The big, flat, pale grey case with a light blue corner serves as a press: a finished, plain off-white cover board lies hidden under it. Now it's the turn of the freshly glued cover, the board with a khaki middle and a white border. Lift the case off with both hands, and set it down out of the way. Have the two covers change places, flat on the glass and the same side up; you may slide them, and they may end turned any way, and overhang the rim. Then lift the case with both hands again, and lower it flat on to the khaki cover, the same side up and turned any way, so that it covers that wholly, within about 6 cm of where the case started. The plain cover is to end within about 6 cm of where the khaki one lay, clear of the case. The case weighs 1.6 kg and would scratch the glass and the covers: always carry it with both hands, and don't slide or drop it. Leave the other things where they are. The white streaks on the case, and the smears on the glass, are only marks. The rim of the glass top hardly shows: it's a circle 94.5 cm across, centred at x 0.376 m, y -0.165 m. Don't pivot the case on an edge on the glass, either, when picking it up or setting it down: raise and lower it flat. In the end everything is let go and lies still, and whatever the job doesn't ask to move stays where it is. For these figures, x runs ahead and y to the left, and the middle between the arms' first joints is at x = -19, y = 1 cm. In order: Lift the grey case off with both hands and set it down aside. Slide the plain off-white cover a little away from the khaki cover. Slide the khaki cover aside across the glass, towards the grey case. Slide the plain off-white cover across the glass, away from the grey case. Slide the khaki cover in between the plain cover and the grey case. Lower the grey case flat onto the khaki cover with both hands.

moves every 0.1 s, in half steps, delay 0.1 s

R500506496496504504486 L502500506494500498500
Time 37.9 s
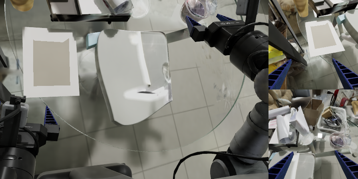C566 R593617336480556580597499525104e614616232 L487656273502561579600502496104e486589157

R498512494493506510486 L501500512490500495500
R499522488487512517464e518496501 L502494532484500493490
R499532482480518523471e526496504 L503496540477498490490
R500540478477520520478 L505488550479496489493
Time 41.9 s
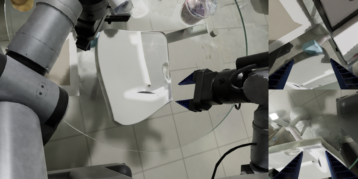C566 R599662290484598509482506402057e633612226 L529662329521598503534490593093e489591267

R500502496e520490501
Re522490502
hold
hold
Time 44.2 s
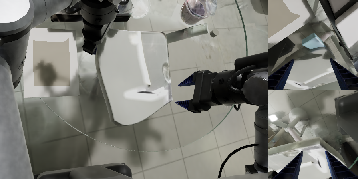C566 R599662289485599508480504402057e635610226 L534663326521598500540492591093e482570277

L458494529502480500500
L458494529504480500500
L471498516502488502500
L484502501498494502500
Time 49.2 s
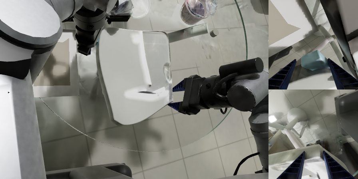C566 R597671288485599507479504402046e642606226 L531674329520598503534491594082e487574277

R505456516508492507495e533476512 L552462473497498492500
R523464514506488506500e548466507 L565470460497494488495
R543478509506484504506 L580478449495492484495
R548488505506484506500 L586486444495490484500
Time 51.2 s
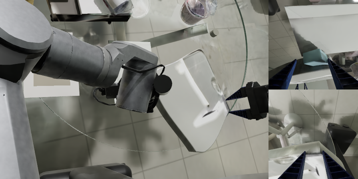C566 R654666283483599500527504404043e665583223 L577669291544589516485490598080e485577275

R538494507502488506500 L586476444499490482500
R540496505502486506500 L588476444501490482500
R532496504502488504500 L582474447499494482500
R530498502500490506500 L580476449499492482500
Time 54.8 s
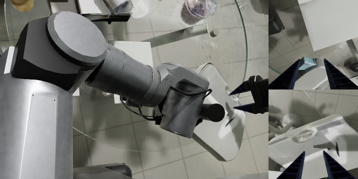C566 R655663288486599498534503406047e665583229 L583666283522596519510479597061e502577276

R433498517500506498493 L470496522503522516490
R437500516500504498500 L472496522503520514494
R437500514500506498500 L471498520501520514489
R433498515500506496500 L469500520501522516490
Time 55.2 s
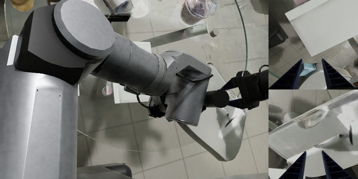C566 R642664291487599498529502404040e662586231 L578665287515597517527480594049e503573277

R437498516502504498500 L471502520501520514494
R437498516502504498493 L473502518501522512489
R433500515500508498493e488508529 L469502520501524512489
R437498516500506498500e490504531 L471502518501520512493
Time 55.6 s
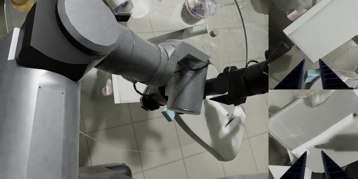C566 R629664294489599499523501403036e659590235 L572665290508598515545483588035e503570278

R441498516500504496500 L471504516501522512488
R433498517500506498500 L469508514499526512489
R437498516500504498500 L471506514499522510494
R439500514500506498494 L471506514501522508489
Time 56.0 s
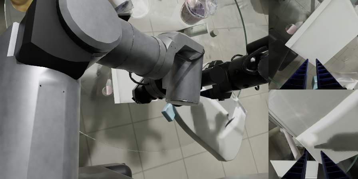C566 R617664296490600499518500402034e655592240 L567666292504599514560486579021e503568279

R433500515500508498494e477506539 L469508512501526508490
R439498514e481498539 L471510508499522508494
R443504518502502498500 L469512510499526508495
R437514520502504498500 L463514512499532510500
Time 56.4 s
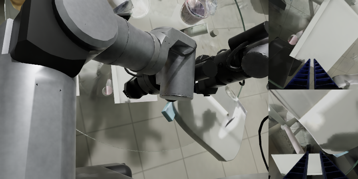C566 R605664299492600499514500401029e650594247 L562668294501599514573490568011e501567279

R457510511 L473510508500520506500
R469516510 L476512506500522506496
R469522512e482498527 L470514506499530508500
R471518508e490492525 L474512506500520506500
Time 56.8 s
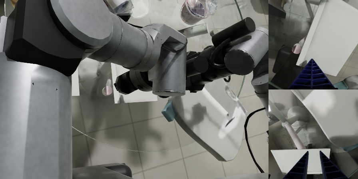C566 R594667302492600500512500401029e644597252 L556670296499599514587494549000e499567280

R487518507 L476514504500520504500
R492522505 L476516502500526504500e484514497
R490520505 L476514500498522506500e484516497
R496516504 L482512497498518504500
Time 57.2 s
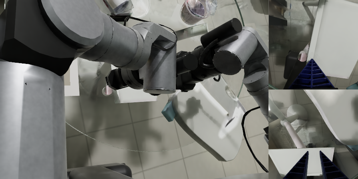C566 R591671302492600499512500401029e642597254 L551673297499599514594496535000e497568279

R498514504 L486510501500516502500
R500514502 L484510499500516504500
R500514500 L488508497498514504500
R500512500 L490506499500512502500
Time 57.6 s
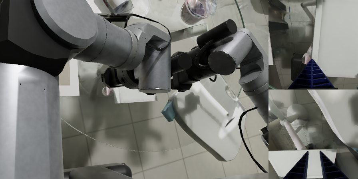C566 R590674303492600500512501401029e641598255 L548675297498599514598499521000e495569279

R500512500 L490506501500510502500
R502512500 L488508497500512504500e490514495
R502510500 L490508497500508502500e490516495
R502506498 L494504496
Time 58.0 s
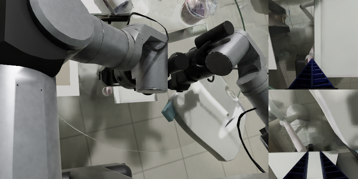C566 R590676303492600500512501401029e640599254 L547676298498599514599500513000e494570279

hold
hold
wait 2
R500506500 L500506500
R498510500 L500510500
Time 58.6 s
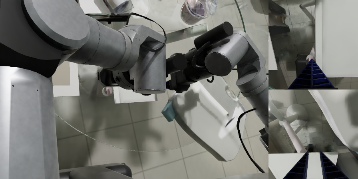C566 R590677303492600500512501401029e640599254 L546676297498599514599500513000e494571278

R498512500 L500512500
R500508500 L500510500
R500508500 L498510500
R500510500 L498512500
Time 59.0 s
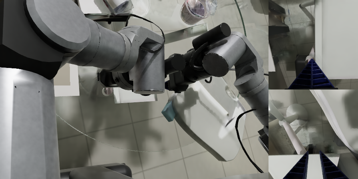C566 R590678303492600500512501401029e639599254 L547678297498599514599500513000e494572278

R500510498 L498510500
R500510498 L498510500
R500510498 L498510500e498516494
R500510498 L498510500e498516494
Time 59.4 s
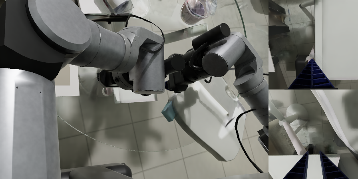C566 R590679303492600500512501401029e639600254 L547679298498599514599500513000e494572278

R500500500 L500500500
hold
R500492500 L500496502
R500492500
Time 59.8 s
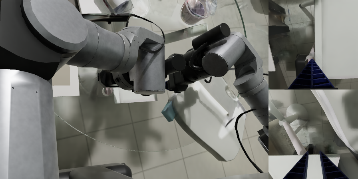C566 R590679303492600500512501401029e639600254 L547678297498599514599500513000e494573278

R500494502
R502496502
R502496502
R502496502
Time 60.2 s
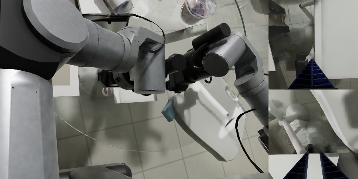C566 R589678303492600500512500401029e639600254 L547678297498599514599500513000e494572278

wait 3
L498498500
R500496502 L498496500
L494496500
L492498499
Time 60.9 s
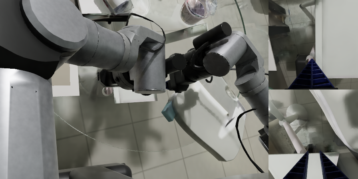C566 R590677303492600500512500401029e639599254 L546677297498599514599500513000e493572278

L494498500
hold
hold
hold
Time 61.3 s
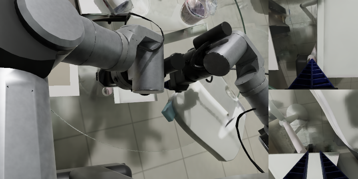C566 R590677303492600500512501401029e639599254 L545677297498599513599500513000e492572278

hold
R500502500 L500502500
L500504500
R500504500 L500506500
R500508500 L500508500
R500508500 L500508498
R498506498 L500506498
R498504498 L500504498
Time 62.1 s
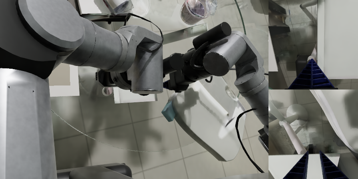C566 R590678303492600500512501401029e639599254 L545678297498599514599500513000e492572278

R498504498 L500504498
R498504498
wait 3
R500502498 L500502500
R500504500 L500504500
hold
hold
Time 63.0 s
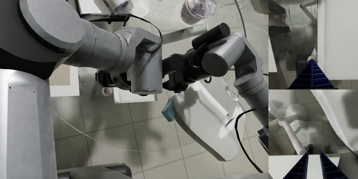C566 R590679303492600500512501401029e639600254 L545678297498599514599500513000e493573278

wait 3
L500502500
R500504500
R500504500 L500504500
R500506500 L500504500
R500506500 L500504500
R500506500 L500504500
R500506500 L500504500
R500506500 L500504500
R500506500 L500504500
R500506500 L500504500
R500506500 L500504500
R500506500 L500504500
R500506500 L500504500
R500506500 L500504500
R500506500 L500504500
R500506500 L500504500
R500506500 L500504500
R500504500 L502502500
R500502500 L504502502
R498500498 L508500503
R496498498 L510498503
R492498497 L512498501
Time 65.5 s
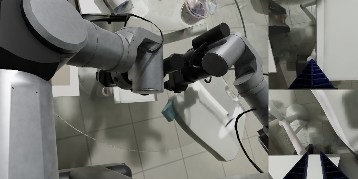C566 R589679303492600500512501401029e639600254 L546679298497599514599501513000e494573278

R490498497 L514498501
R490498499 L514498501
R492498501 L514496501
R501498508 L515496509
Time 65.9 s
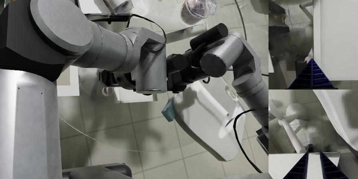C566 R588679303492600500512501401029e638600254 L547679298497599514599501513000e496573278

R511498517 L521496517500502498500
R520498525500502498500 L530496528
R522498528 L532496530502502498500
R515498519 L525496522
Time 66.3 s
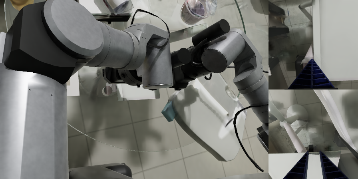C566 R591679306493600499512500401029e638599256 L551679301497599514599501511000e499574277

R511498517500502502500 L521498517
R511498517 L521498517500502498500
R513498517 L521496517
R509498515502502500500 L519496513
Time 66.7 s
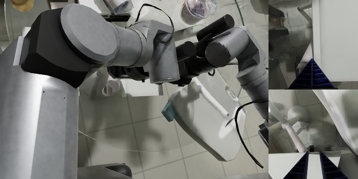C566 R594679309493600499511500401029e638598257 L553679305497599514599502510000e503574277

R507498513 L517498511
R505498510 L515498509
R505498510 L515496509
R507498511500502500500 L515496509
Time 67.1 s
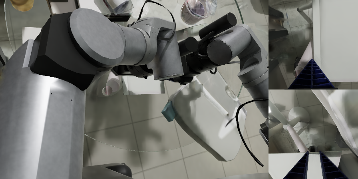C566 R595679310493600500510500401029e639598258 L555679307497599514599502510000e506575276

R505498510 L516498507
R501498508 L512498503
R500498504 L510498501
R498498504 L508496499
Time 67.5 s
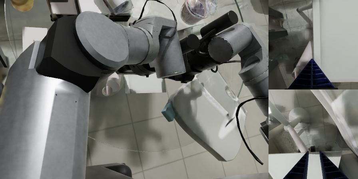C566 R597679312494600499510500400029e638597259 L556679308497599514599501510000e508575276

R498498502 L508496499
L508498499
L508498499
L508498499
L506498498
L506498500
L504498500
L504498500
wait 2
L504500498
R496500502 L504500498
R494500506 L506500502
R493500510 L506500506
R491500511 L503502512
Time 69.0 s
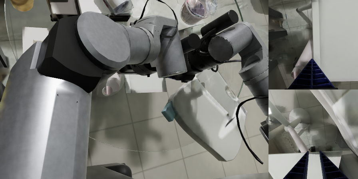C566 R597679313494600500509500400029e638597259 L557678309498599514599501510000e508575276

R489500513 L501502514
R495498508 L495500510
R502498502 L490500503
R510478501 L484482499
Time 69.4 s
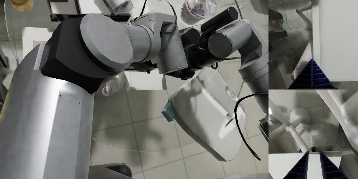C566 R596678315493600500509500400029e638596260 L558678311499599514600500510000e508575276

R526460500 L470462500
R524450500 L476448502
R516450499 L484446501
R512470501 L488468501
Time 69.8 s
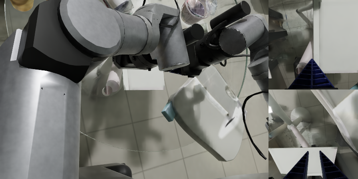C566 R598670315492600500510500400029e641594261 L555670310499599514599499510000e503570278

R510490503 L488492503
R510502497 L486502501
R510502497 L486502503
R506502498 L486504503
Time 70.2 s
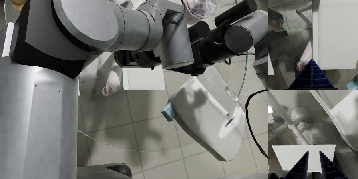C566 R599667315492600500510501400029e642593261 L556667310500599514600499509000e502568279

R504502498 L486504503
L488502503
L492502503
L496502502
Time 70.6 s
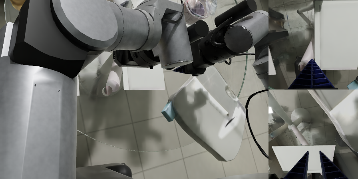C566 R599667315493600500510501400029e642593261 L554667310499599514600500510000e502568279

hold
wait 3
L502500496498504500500e498502500
L509500491498506498500e494508498
L519498485496508494500e490518495
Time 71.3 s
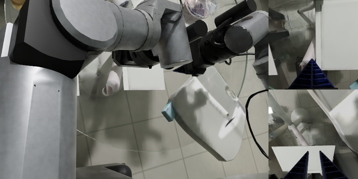C566 R599668315493600500510500400029e642593261 L554668310498599514600501508000e501569279

L530496476495514490500e484526493
L534492476495516486500e481534489
L536488476495518484500e479540485
L531482484495518484500e477546480
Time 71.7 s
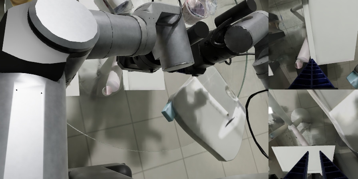C566 R599668315493600500510500400029e642593261 L559667306506599511600494497000e498575277

L524478494497516482500e476552476
L514474507501512482500e470554472
L495474518505508484500e468556466
L474476530507504484500e465556459
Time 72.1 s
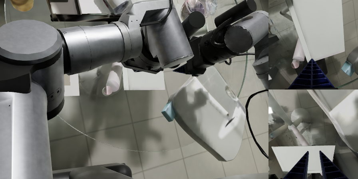C566 R599668315493600500510500400029e642593261 L562663306518598510597484485000e493585272

L445480538507498488500e463556455
L419488543507492492500e463554451
L395496541506490496500e464552445
L369506533506486502500e466548442
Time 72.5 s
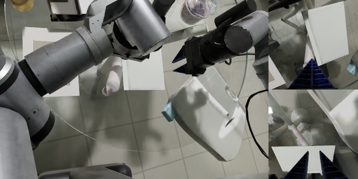C566 R599668315493600500510500400029e642593261 L549660314523596516596479484000e486596262

L350514522503480508500e466544440
L337520505499478510500e468538440
L334522489497480512500e470532440
L337524475495480514500e474528442
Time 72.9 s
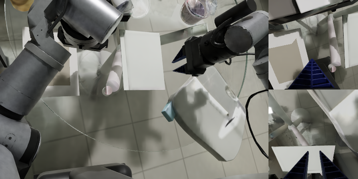C566 R599668315493600500510500400029e642593261 L517663317514597519599487495000e479605250

L350522464493480514500e478522446
L367518457493482514500e479518452
L393512459493484512500e485514461
L422508467495488508500e490510471
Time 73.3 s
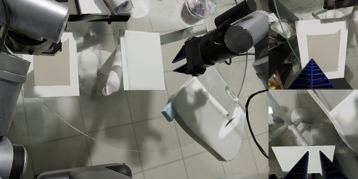C566 R599668315493600500510500400029e642593261 L488668310502599515600497508000e475609240

L453504481498494504500e493506481
L480500493e497502492
L494498500
hold
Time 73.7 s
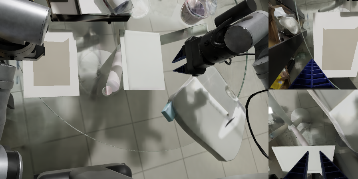C566 R599668315493600500510500400029e642593261 L480669306498599513599500511000e474610237

hold
L498496504
L498496504
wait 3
R488500501500500502500e496500504
R454504501498500506500e483502515
R406506502495500510500e462502531
R364508497495498512500e443500544
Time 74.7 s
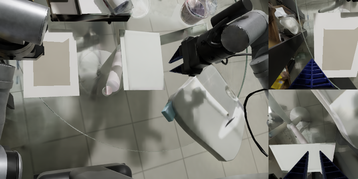C566 R594669314491600498509499400029e639593263 L480669306498599513599500512000e474610237

R338506489495496512500e428496551
R327504480493494510500e414490556
R328502472494494506500e404480556
R338500467496494502500e398472551
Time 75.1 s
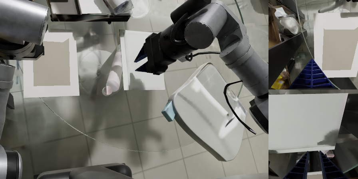C566 R561670311484598493510494401029e624592273 L480669306498599513599500512000e474610237

R358500466500494496500e399466545
R382502470505496492500e399460537
R403502477507496490500e406458528
R427504487511498489500e417460518
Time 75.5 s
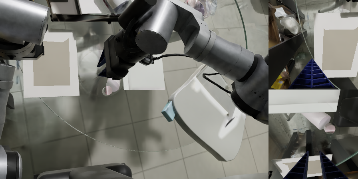C566 R533671303486599492512493401029e604585281 L480669306498599513599500512000e474610237

R446502498513500491500e431464511
R466500502511498493500e449472507
R480498505506498494500e468482502
R490498501e484492501
